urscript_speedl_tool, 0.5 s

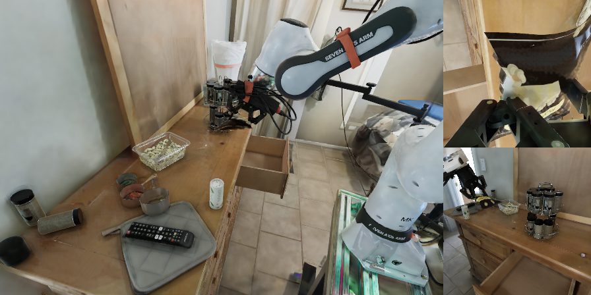R 73 329 691, -31 92 24, -90 -37 24, 54. Camera 515, 3 54 84, 100 -5 0

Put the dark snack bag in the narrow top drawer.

speedl(in_tool([-0.081, -0.089, 0.010, 0.01, 0.03, -0.03]), a=5)
rq_move(97)
